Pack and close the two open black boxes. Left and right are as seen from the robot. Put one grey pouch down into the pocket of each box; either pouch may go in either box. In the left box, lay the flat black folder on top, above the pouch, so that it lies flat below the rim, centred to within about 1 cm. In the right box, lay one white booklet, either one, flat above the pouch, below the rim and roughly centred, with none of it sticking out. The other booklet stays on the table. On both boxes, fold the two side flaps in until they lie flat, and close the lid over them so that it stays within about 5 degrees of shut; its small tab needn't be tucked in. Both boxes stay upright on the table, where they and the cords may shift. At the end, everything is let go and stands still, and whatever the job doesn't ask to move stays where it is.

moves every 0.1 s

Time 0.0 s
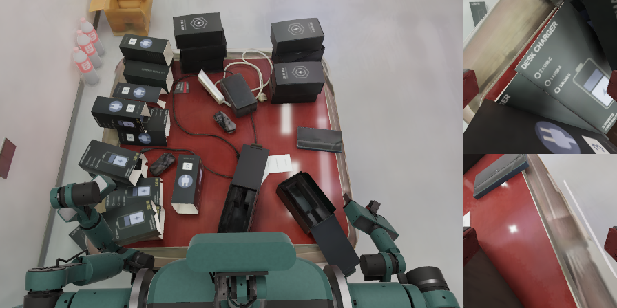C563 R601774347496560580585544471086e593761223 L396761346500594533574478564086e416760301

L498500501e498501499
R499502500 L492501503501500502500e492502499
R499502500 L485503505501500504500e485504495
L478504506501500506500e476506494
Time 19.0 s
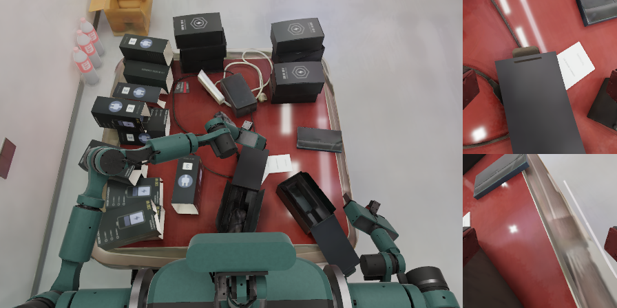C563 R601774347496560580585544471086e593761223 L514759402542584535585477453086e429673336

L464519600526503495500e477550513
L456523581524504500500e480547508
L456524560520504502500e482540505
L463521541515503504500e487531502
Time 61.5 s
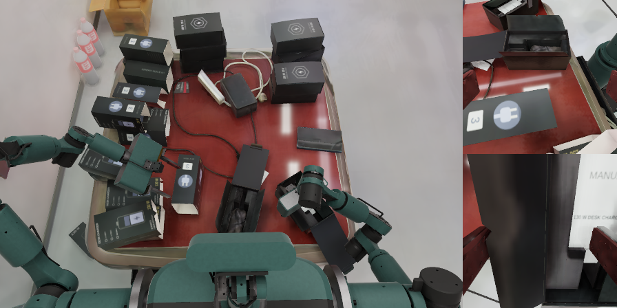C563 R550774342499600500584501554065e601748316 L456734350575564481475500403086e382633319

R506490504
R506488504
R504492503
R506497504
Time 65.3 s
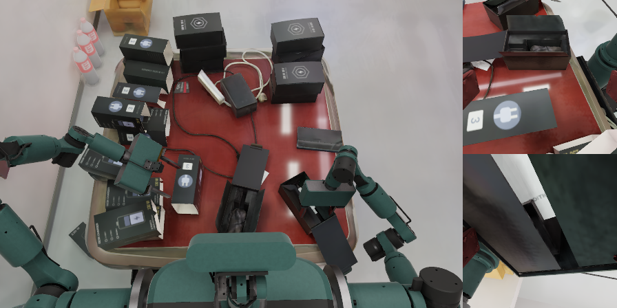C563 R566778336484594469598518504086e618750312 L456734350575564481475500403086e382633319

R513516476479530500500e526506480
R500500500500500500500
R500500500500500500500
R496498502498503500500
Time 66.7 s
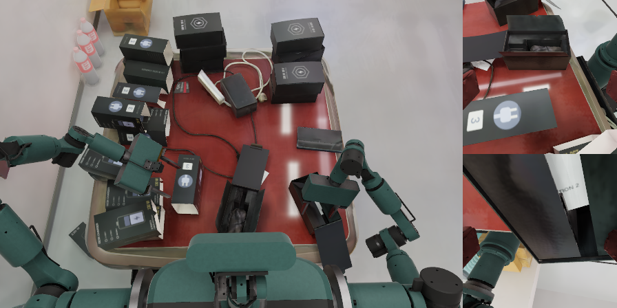C563 R566774336479591464598519490085e620748314 L456734350575564481475500403086e382633319

R502488503
R502488503
R501488502
R500486501
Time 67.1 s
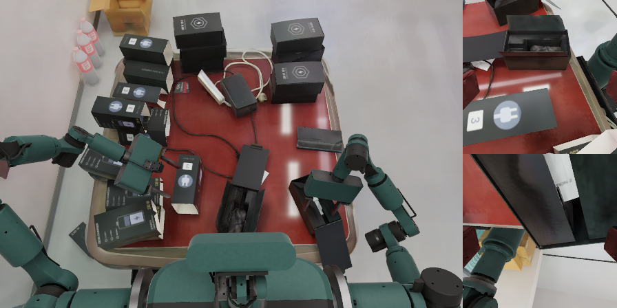C563 R567768337479591464598519490085e619746316 L456734350575564481475500403086e382633319

R499486500
R499486500
R500486501
R500487501
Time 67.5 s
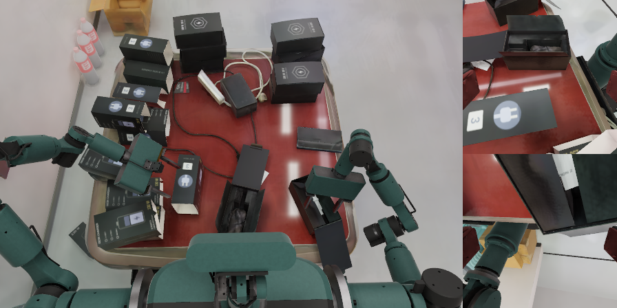C563 R567762337479591464598519490085e618743319 L456734350575564481475500403086e382633319

R500493500
hold
hold
hold
R502502499498504500500e506501497
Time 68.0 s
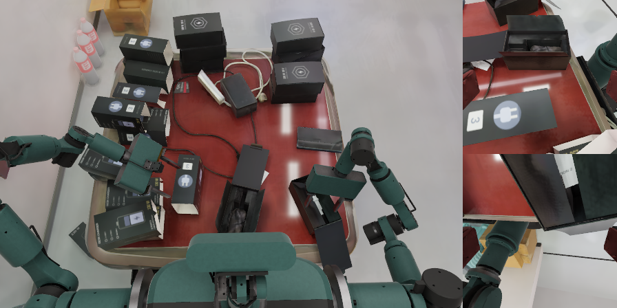C563 R567761337478591464598519489085e620743319 L456734350575564481475500403086e382633319

R510508495492514501500e520503489
R519513491484526502500e537505478
R526514490478537502500e550503468
R532512491474544501500e557498459
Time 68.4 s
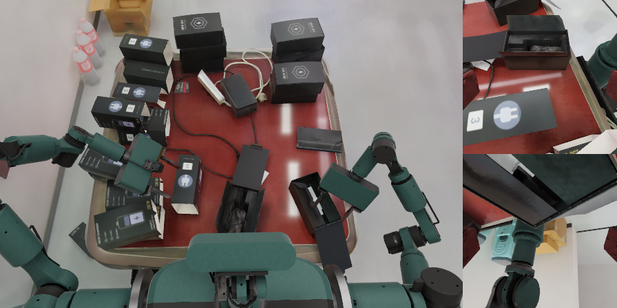C563 R574766334462581456586514452085e632744312 L456734350575564481475500403086e382633319

R536508494473546501500e558493454
R539502500474545501500e553487453
R538498504477541500500e545483457
R532496505482532499500e533483466
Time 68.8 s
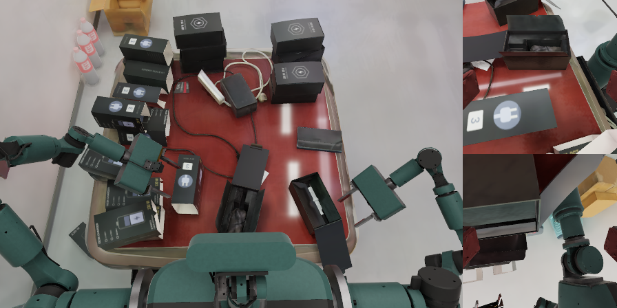C563 R591767335431563465531482407085e656739292 L456734350575564481475500403086e382633319

R521497503490519500500e519489479
R508499501497507500500e507496492
hold
hold
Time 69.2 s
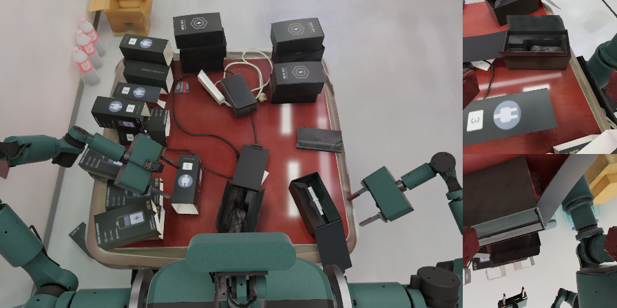C563 R595766335427561470520476405085e660737287 L456734350575564481475500403086e382633319

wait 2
R500502498493503500500
R500505495486507500500
R501507494484508500500
R501507494484508500500
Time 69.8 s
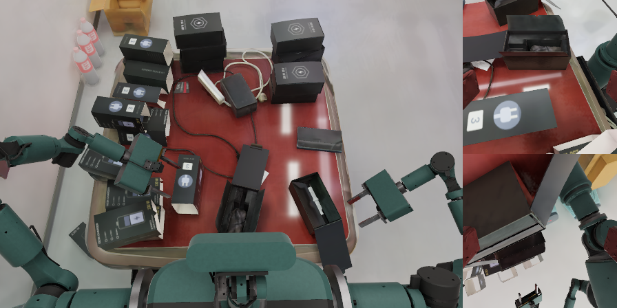C563 R595768334424556467511461409085e660737287 L456734350575564481475500403086e382633319

R500506494484508500500
R500506494484508500500
R500506494485508500500
R500506494485508499500
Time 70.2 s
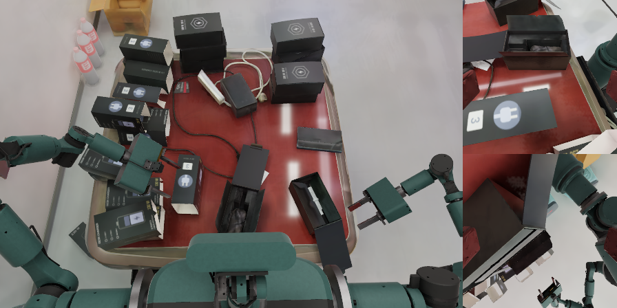C563 R595771331420547463499437422085e660738285 L456734350575564481475500403086e382633319

R500506494484508499500
R500506494484508500500
R501506494485508500500
R501507494485508500500
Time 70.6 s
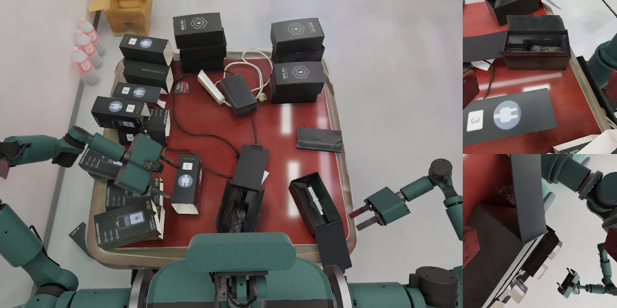C563 R595773329415539463490420440085e660739283 L456734350575564481475500403086e382633319

R500507494484508500500
R500506494484508500500
R500506495484508500500
R500506495484509499500
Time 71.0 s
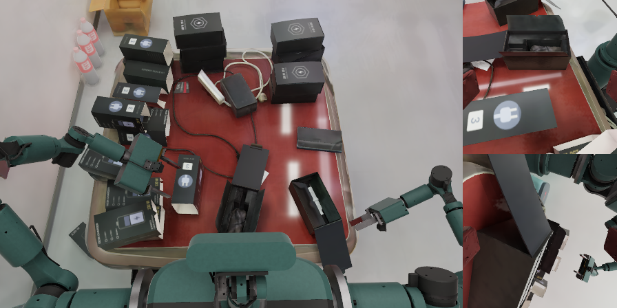C563 R596776327412531465484410461085e660739280 L456734350575564481475500403086e382633319

R496507494489506499500
R493508494494503500500
R493507495496502500500
R490504495
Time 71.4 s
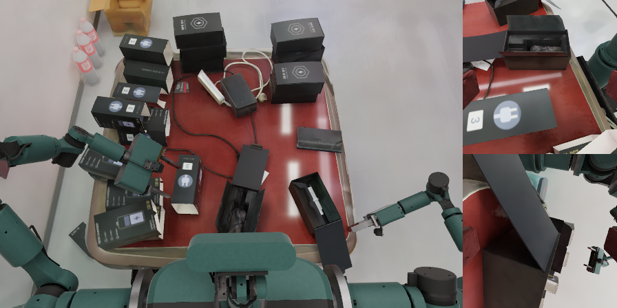C563 R593779324410528468480406474085e660740277 L456734350575564481475500403086e382633319

R487500496
R487499496
R487500495
R492500497
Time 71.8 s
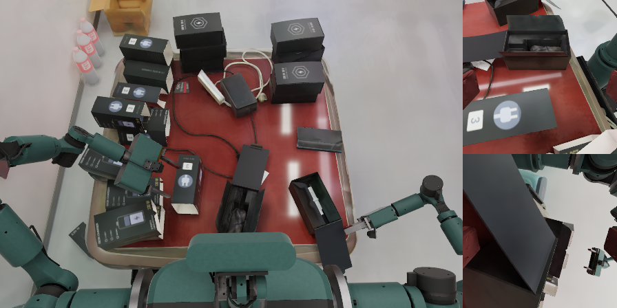C563 R588778322409527468481405474085e660741275 L456734350575564481475500403086e382633319

R493500497
R489500496
R487500495
R487499495
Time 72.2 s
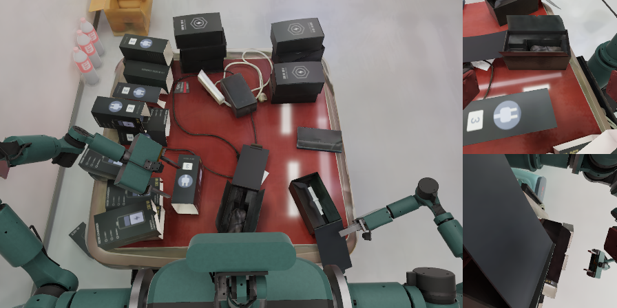C563 R583778321409527468481405474085e659742274 L456734350575564481475500403086e382633319

R492500497
R499495496
R502490494499501500500
R502489493
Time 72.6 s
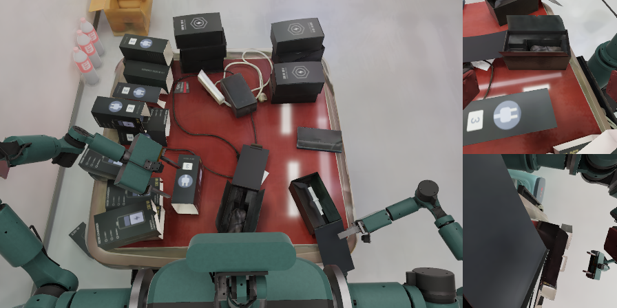C563 R582776319409527468481405475085e660741272 L456734350575564481475500403086e382633319

R502493495
R502493494499500500500
R502490492498500499500
R503489492
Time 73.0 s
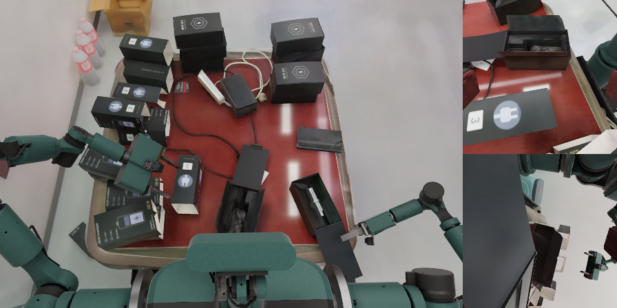C563 R583772315409527467480405476085e663739269 L456734350575564481475500403086e382633319

R502493495
R502498495
R503501493
R503502492
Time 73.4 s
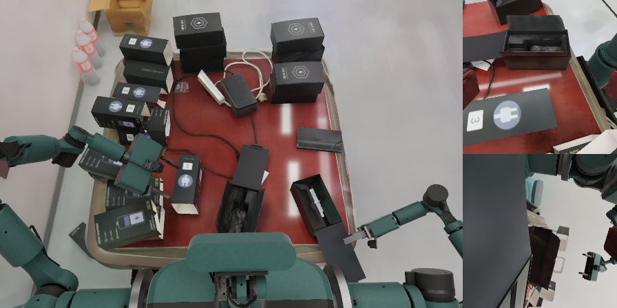C563 R584771313410527467480405477085e664737267 L456734350575564481475500403086e382633319

R502501493
R502501494
R502501495
R501501496
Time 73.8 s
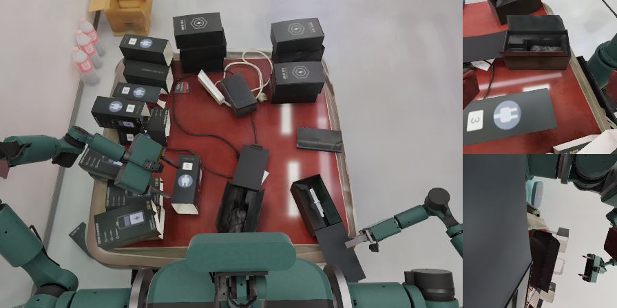C563 R585771310410527467480405477085e665736264 L456734350575564481475500403086e382633319

R501501497
R502501497
R501501496
R501501496
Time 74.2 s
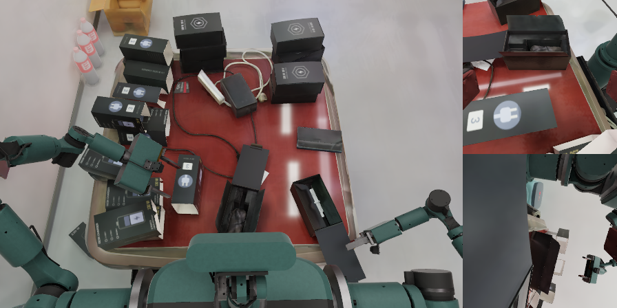C563 R585772309410527467480405477085e666736263 L456734350575564481475500403086e382633319

R501501497
R501501497
R501501498
R501501498
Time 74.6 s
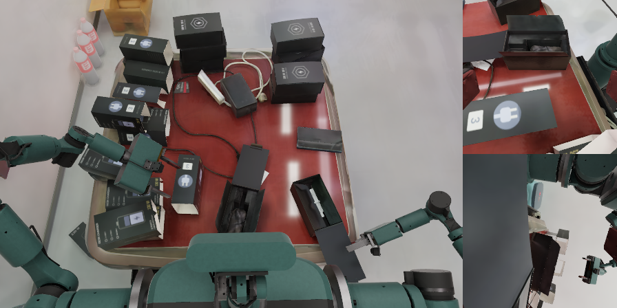C563 R586772308410527467480405477085e666735262 L456734350575564481475500403086e382633319

R501501497
R501501497
R501500498
R501500497
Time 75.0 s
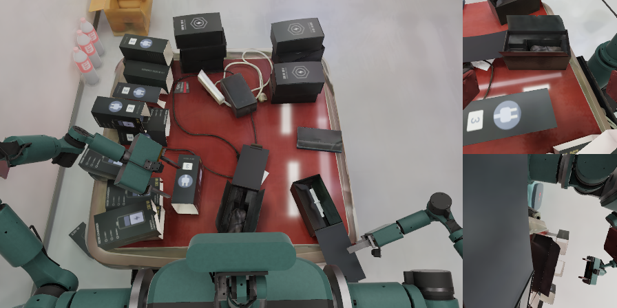C563 R586772307410527467480405477085e666735261 L456734350575564481475500403086e382633319

R501501497
R501501497
hold
hold
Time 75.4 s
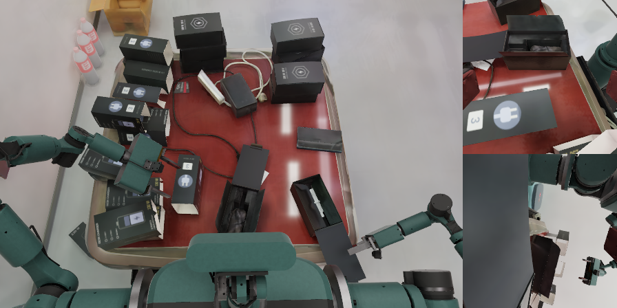C563 R587773306410527467480405477085e666734260 L456734350575564481475500403086e382633319

hold
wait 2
R500494501494502500500
R499488503489504499500
R499488503489504499500
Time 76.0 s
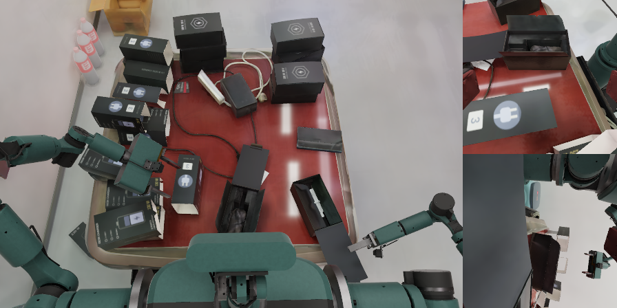C563 R586769306408525468478403488086e667733260 L456734350575564481475500403086e382633319

R500488504489504499500
R500487504488504499500
R499488504489504499500
R499488505488503499500
